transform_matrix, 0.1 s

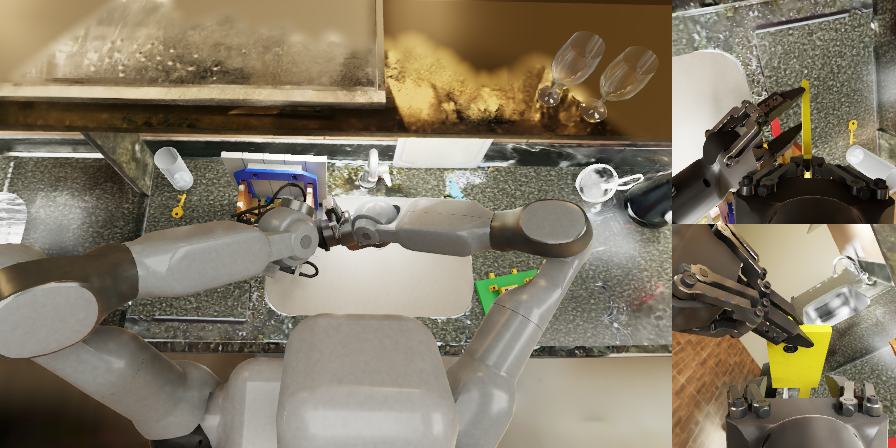R 321 190 230, -21 95 -24, 86 7 -50, 69. L 358 170 278, 27 36 -89, 18 89 42, 8. Camera 50 -5 1217, 33 -1 -94, 1 -100 1
right matrix: 0.454 0.865 -0.214 0.321 0.313 0.070 0.947 0.190 0.834 -0.497 -0.239 0.230; gripper: 0.069
left matrix: -0.946 0.179 0.270 0.358 0.272 0.891 0.363 0.170 -0.176 0.416 -0.892 0.278; gripper: 0.008

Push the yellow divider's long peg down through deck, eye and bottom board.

right matrix: 0.454 0.865 -0.213 0.323 0.316 0.067 0.946 0.179 0.833 -0.497 -0.243 0.232
left matrix: -0.946 0.179 0.270 0.358 0.271 0.892 0.362 0.170 -0.176 0.415 -0.892 0.278; gripper: 0.000
